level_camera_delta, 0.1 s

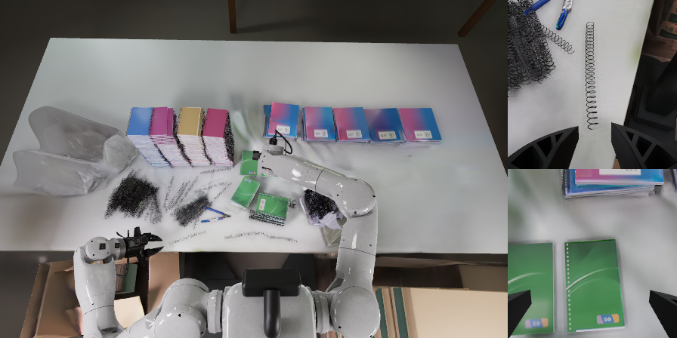R 91 1102 514, 6 89 46, 99 0 -13, 89. L -363 1168 157, 61 77 21, 33 0 -95, 34. Camera 1235, 1 92 39, 100 -2 0

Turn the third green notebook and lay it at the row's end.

R455497450485515503501 L501500501500500500499
